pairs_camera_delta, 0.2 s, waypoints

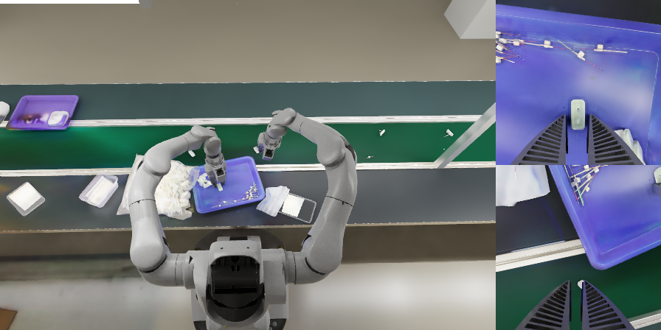R 78 -65 1451, -13 28 95, -98 -21 -7, 14. L -147 97 1480, 2 61 79, -93 31 -21, 29. Camera 1326, 1 -53 -85

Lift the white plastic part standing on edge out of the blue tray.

R: position x=-19 y=+32 z=-15 rotation rx=-9.6 ry=+1.2 rz=+8.6 grip=+1 | L: position x=-1 y=-1 z=+2 rotation rx=+0.5 ry=-0.2 rz=-0.4 grip=-29
